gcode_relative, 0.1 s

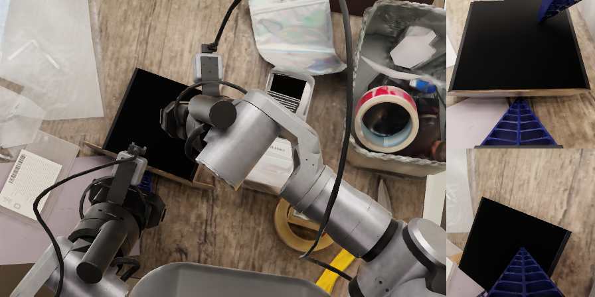R 406 83 65, 35 37 -86, 19 -93 -32, 0. L 305 141 20, 69 -15 -71, -22 -97 -1, 0. Camera 141 -13 1136, 20 3 -98, 13 -99 0

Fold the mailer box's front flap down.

T1 G91 G1 X0.0 Y0.2 Z0.6
T2 G91 G1 X-8.3 Y1.6 Z12.5 A-0.2 B-0.4 C0.0 S0.1
